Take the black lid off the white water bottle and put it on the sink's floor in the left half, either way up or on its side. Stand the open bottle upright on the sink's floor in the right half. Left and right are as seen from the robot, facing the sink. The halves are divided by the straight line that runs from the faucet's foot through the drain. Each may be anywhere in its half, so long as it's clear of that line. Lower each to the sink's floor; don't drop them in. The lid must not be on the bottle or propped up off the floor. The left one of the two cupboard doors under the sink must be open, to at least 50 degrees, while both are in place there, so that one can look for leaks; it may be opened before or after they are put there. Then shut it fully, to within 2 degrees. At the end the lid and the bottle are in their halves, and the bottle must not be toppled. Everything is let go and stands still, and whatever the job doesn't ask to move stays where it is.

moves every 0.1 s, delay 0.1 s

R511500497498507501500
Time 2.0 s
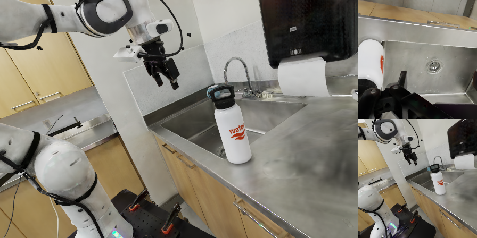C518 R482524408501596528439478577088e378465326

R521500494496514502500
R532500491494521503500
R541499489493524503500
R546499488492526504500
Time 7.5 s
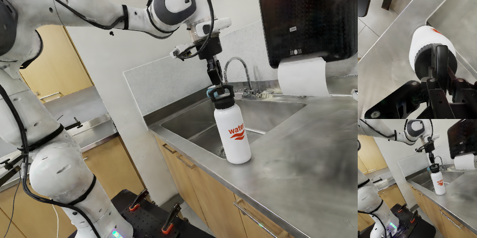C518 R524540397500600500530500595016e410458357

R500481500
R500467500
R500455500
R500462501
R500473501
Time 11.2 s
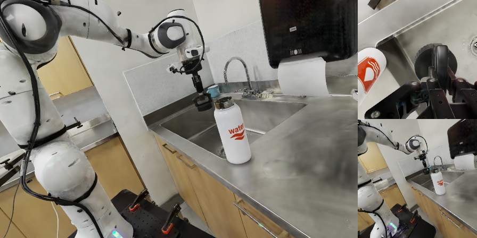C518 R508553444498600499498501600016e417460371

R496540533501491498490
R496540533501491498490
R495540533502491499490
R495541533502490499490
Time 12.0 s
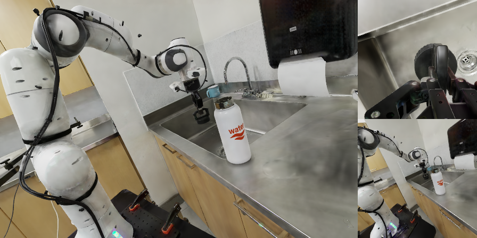C518 R502575461498600498482501598016e424466382

R498538537502491499490
R499538537502490498490
R499538537502490498490
R499539537501490499490
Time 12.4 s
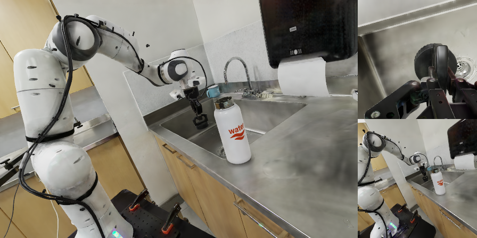C518 R499585471498600499475501597016e427470389

R499539538501490499490
R500539537501490499490
R500540538501490498490
R500540538501490498490
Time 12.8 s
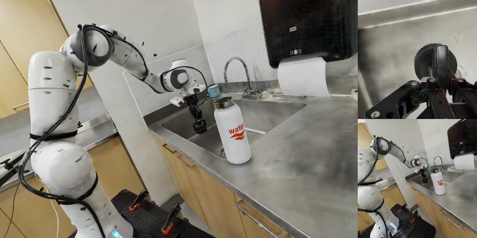C518 R495595480497600499467500594016e430476396

R500539537501490498490
R500540537501490498490
R500540538501490498490
R501540537501490498490
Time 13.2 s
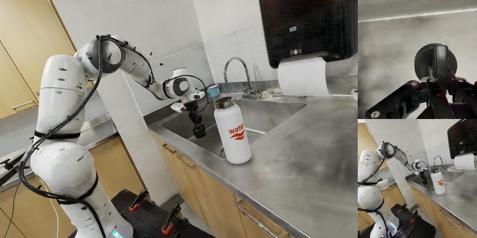C518 R492606489497600499460500592016e433483404

R501540538501490497490
R501541539501489497490
R500540538502490498490
R500541539502490498490
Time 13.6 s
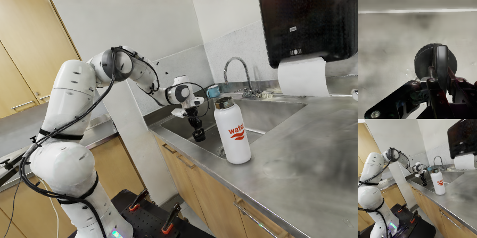C518 R490616498497600498453500588016e435492411

R500542539502490498490
R501541539502490498490
R500542540502490498490
R500542540501489498490
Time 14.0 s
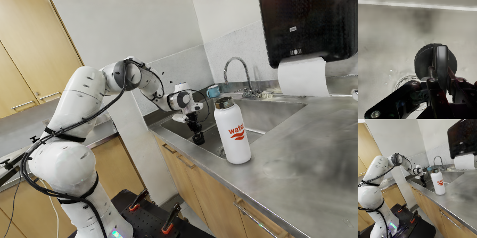C518 R487626508498600498446500584016e436502417

R500541539501490498490
R500544536501490498490
R500545533501490499490
R501544529500491499490
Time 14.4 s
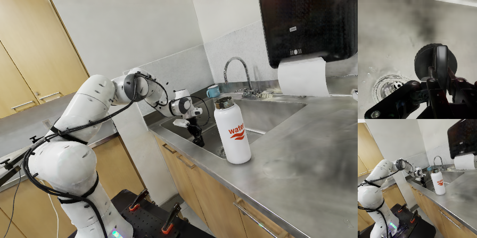C518 R484637517499600499439500579016e437515423

R503534521500493499490
R505531516500495499490
R506527511500496499490
R506525508
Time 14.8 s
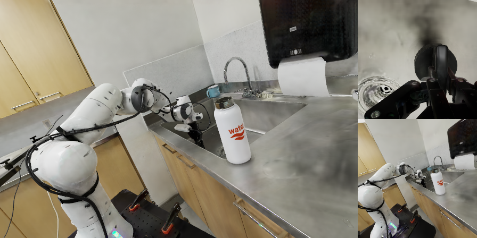C518 R483646522499600499436500577016e437526426

R506523506
R505521505
R505518504
R504516503
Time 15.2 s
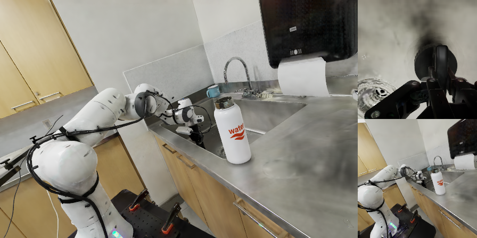C518 R484651523499600499436500577016e437532427

R504515503
R504515502
R504514502
R504512501
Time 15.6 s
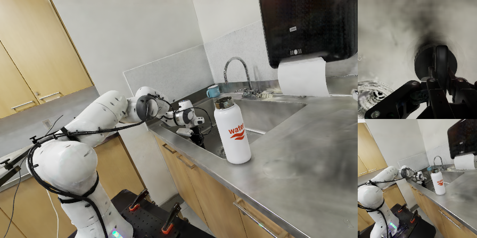C518 R484654524499600499436500577016e437535427

R504509501
R504506501
R504505500
R504505500
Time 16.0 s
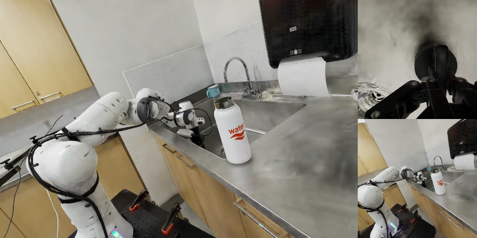C518 R484655524499600499436500577016e436537427

R504505499
R503505500
R502504500
R502504500
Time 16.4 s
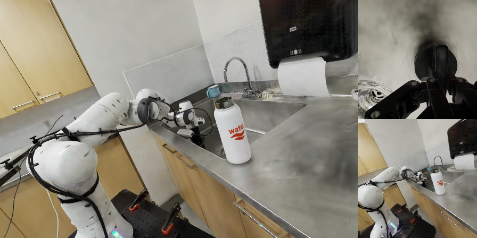C518 R484655524500600499434501575016e436538427

R502505499
R502504499
R502504499
R502504499
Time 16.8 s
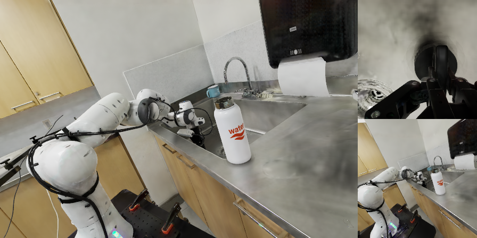C518 R484655524499600499434501575016e437538427

R501504499
R501504499
R501504499
R501504499
R501504499501501500524
R501504499501501500524
R501504499501501500524
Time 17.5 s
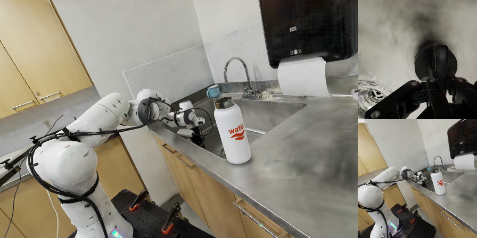C518 R484656524499600499434501575025e437538427

R501501501501501500515
R499496503501500500506
R499492505
R498492504
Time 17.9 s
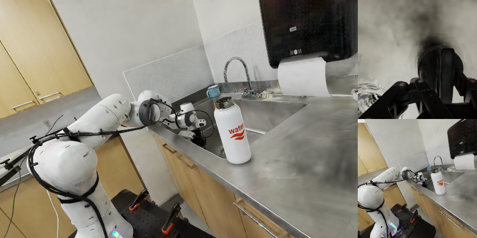C518 R485658524499600500434500575040e437540427

R498494502
R498496499
R498497498
R498498497
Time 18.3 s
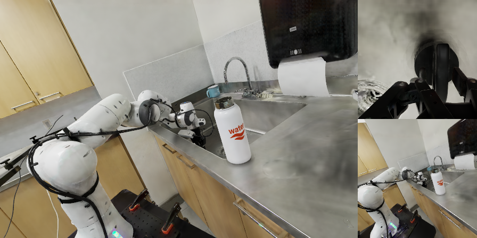C518 R485657525499600500434499575041e437539427

R498498497
R498484497499501500540
R498469496499501500540
R499448492498502500540
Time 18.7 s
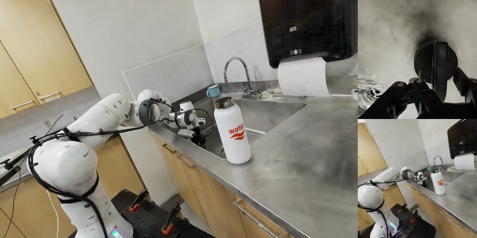C518 R485654525500600501434499575053e437536427

R499432487498503501535
R503428470498505501526
R506430454497505501516
R509437438497506502506
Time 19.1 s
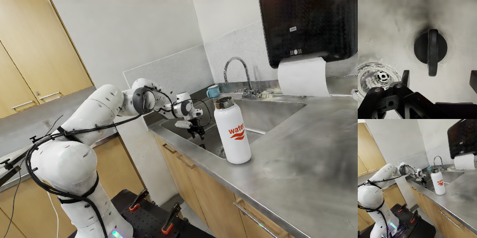C518 R487635524501600502435499576088e437520424

R510442430498506502500
R509444428499505502500
R508445430500505501500
R507445433500504501500
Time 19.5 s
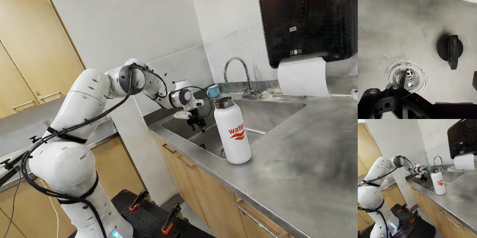C518 R493617507500600499439501579088e437499415

R507444435501504501500
R507444437502503501500
R508444437502503501500
R508445438502503501500
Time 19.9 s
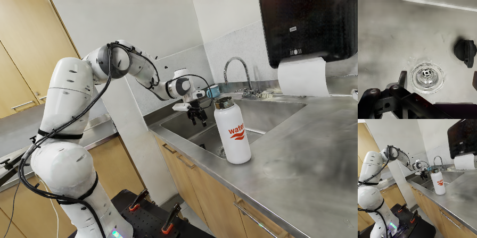C518 R497601490501600499442502581088e434483403

R508445438501504502500
R507444439501504502500
R508444440501503502500
R508444442501503502500
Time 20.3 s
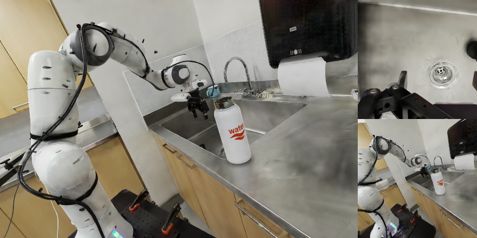C518 R502584473501600498445502583088e429472390

R509444443502503502500
R509444444502503502500
R509445445502503502500
R510445445502503502500
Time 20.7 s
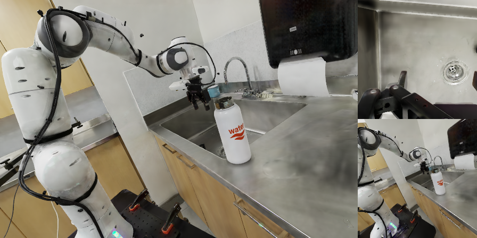C518 R507567456501600498447502585088e423464379

R510445447502503501500
R511446447503503501500
R511447448503503501500
R511456451502503501500
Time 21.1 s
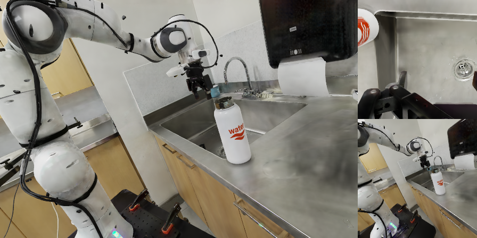C518 R511550440501600498450502587088e417460369

R511464456502503502500
R511474459502502501500
R513480460
R514483460502502501500
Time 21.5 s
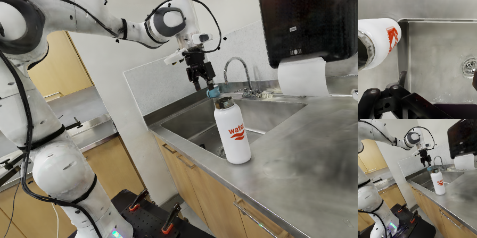C518 R514541426500600499453501588088e412458363

R514488458
R515491456
R514494456501501500500
R514500456501502500500
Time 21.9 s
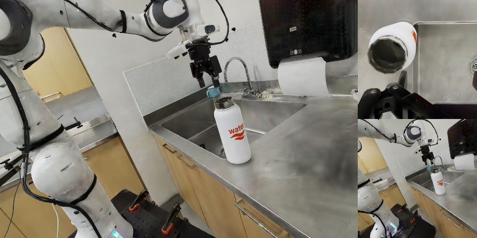C518 R519538413499600499454501589088e411458360

R514505457
R513508459
R511506471
R509511482
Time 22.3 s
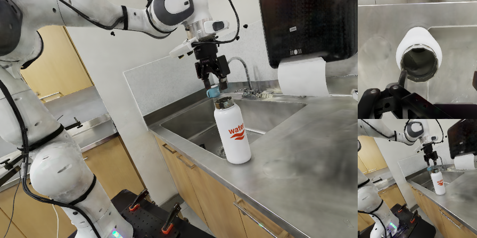C518 R521540400497600499456500590088e411458358

R508515492
R508518496
R509517496
R510515496
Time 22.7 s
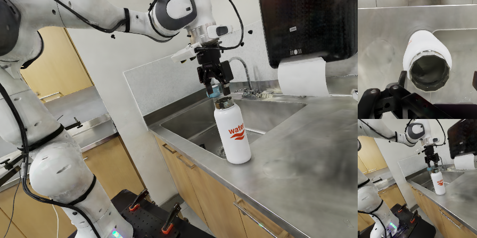C518 R521545399497600499456499590088e411458357

R511512496
R512511496
R512510496
R512510496
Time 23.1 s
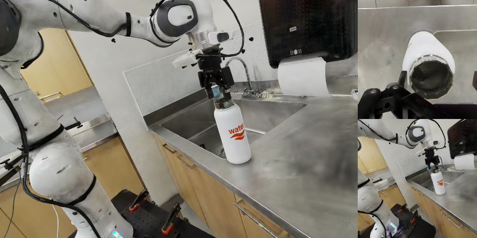C518 R521548398497600499456499590088e411458357

R513510496
R513507497
R513505498
R513502498
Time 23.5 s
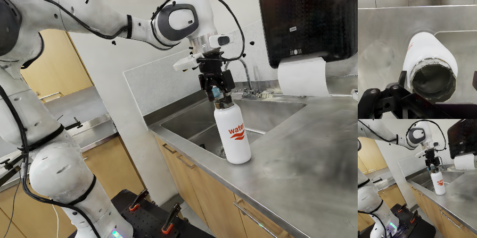C518 R520550398497600499456499590088e411458357

R513501498
R513501498
R513501498
R511501498
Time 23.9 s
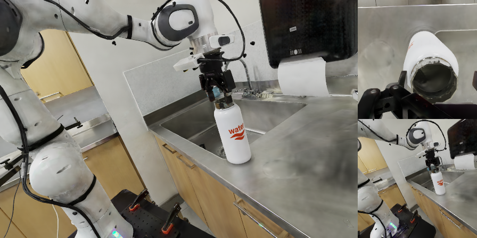C518 R522550398499600500456500590088e411458357

R508501499
R505500500
R503499501
R502498501
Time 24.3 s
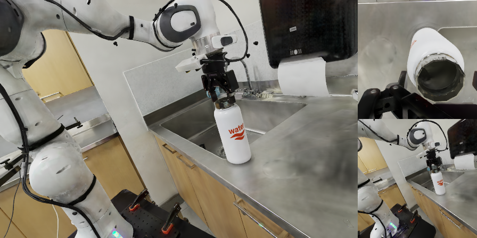C518 R523551397500600500456500590088e412458358

R502498501
hold
hold
hold
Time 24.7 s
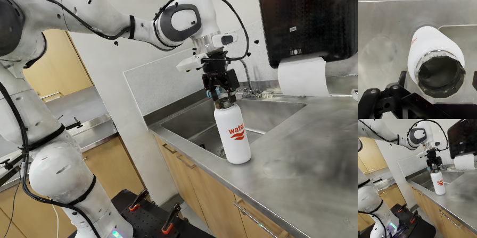C518 R524550397500600500456500590088e412458358

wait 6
R497500499
R497500497
R497500497500501501460
R497500497500501501460
R497499498500501501460
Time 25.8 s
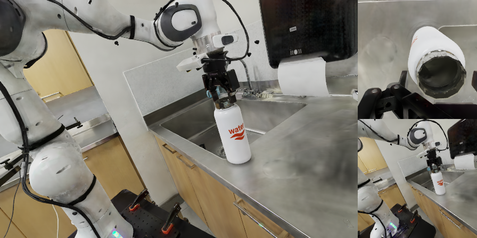C518 R524551397500600500456500590075e412458358

R497499499500501500460
R497499499500501500460
R498499499500501500460
R498499499500501500460
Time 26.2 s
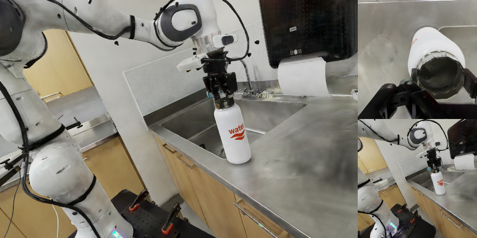C518 R524551397499600500456500590062e412458358

R498499499500501500460
R498499499
R498499499
R498499499
R498499499
R498492500
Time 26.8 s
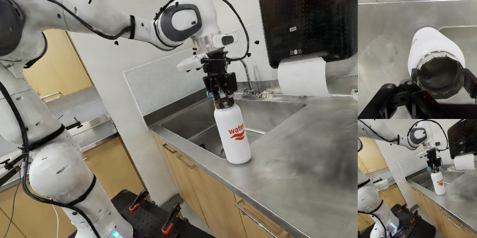C518 R524551397499600500456500590062e412458358

R498484500
R499474501
R502465501
R504470502
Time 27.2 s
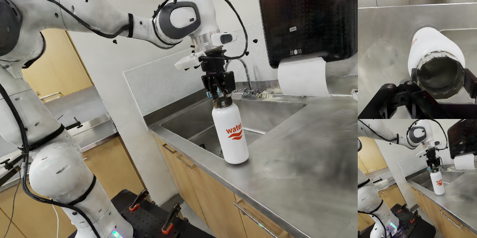C518 R522547396498600500457499590062e411458357

R505478502
R505488503
R505494503
R505495503
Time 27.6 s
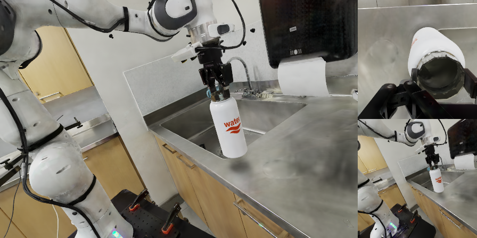C518 R522543396498600500457499590062e410457356

R506495503
R505495503
R505496503
R503498503
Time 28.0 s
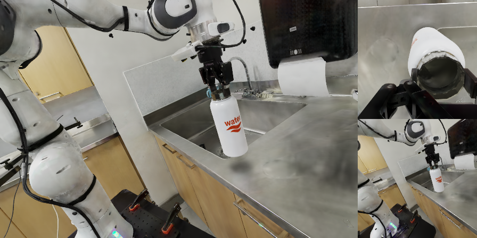C518 R523542396499600500457500590062e410457356

R502500502
R501502501
R501502501
hold
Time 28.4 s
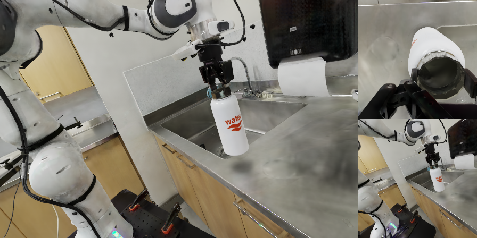C518 R523542397500600500457500590062e410457357

hold
hold
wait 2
R501500514
R503500529
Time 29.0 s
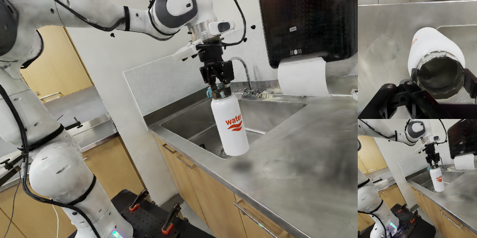C518 R524542397500600500457500590062e411458358

R505500538
R506501545
R508502548
R509502548
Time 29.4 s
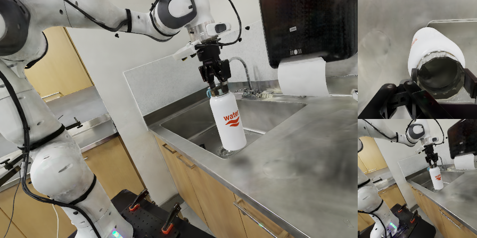C518 R524541409501600498456502590062e414458361

R509501549
R509501550
R509501550
R509503550502500502490
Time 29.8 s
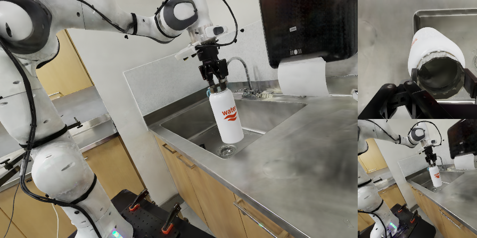C518 R526541423501600498456502590062e419460367

R510505550502500502490
R510507549502501502490
R510516546502501502490
R509524543502501502490
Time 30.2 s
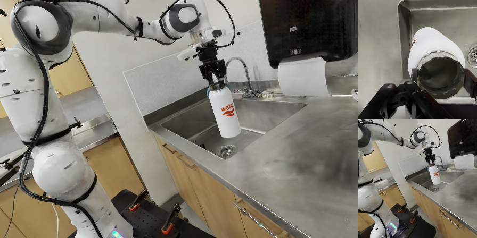C518 R528543437501600498456503590062e425463374

R508529540502501502490
R508537531503501501490
R508542524503501500490
R508545518504501500490
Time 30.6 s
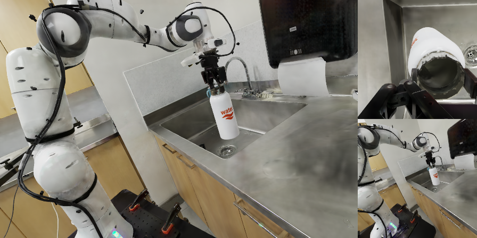C518 R528553446499600496456503590062e430467380

R506547512504501500490
R503549507504501500490
R500549504504501500490
R499550503504501500490
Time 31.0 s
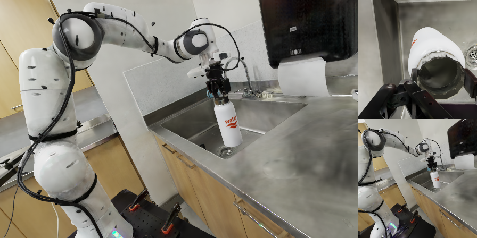C518 R530567448499600496456503590062e434471384

R498550502504500500490
R498549502504500500490
R497549501504500499490
R497549501504500499490
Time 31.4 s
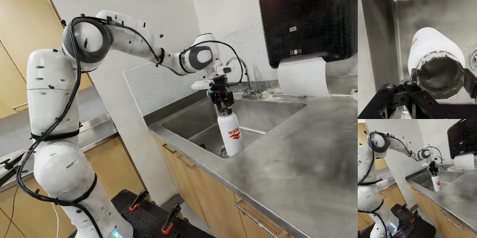C518 R530582449499600496456503590062e437474387

R497549500504500500490
R497549500504500500490
R498546500504500500490
R499540500504500500490
